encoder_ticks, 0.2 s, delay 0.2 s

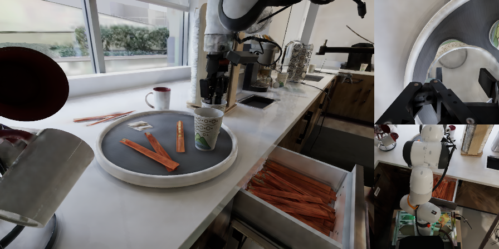R joints -23 18 14 -104 -4 122 5, 620 -109 323, -1 1 -100, 22 97 1, 54. Camera 430 458 515, 41 -81 -41, -88 -46 4
1781,2251,2213,864,1999,3432,2105,54

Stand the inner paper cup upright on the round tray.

1781,2254,2214,863,1994,3438,2112,42
